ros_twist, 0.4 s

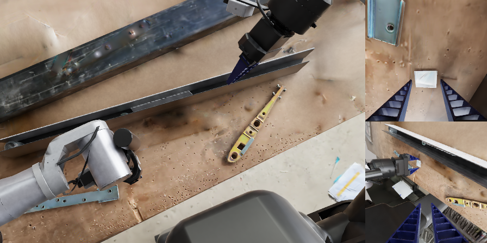R 347 -182 235, -18 68 -71, 18 -68 -71, 21. L 296 105 12, 0 0 -100, 99 11 0, 54. Camera 189 -1 891, 17 -7 -98, -38 -92 0

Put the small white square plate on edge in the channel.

right_twist: {linear: {x: 0.000, y: 0.000, z: 0.000}, angular: {x: 0.00, y: 0.00, z: 0.00}}
right_gripper: {position: 0.020}
left_twist: {linear: {x: 0.000, y: 0.000, z: 0.002}, angular: {x: 0.00, y: 0.00, z: 0.00}}
left_gripper: {position: 0.048}
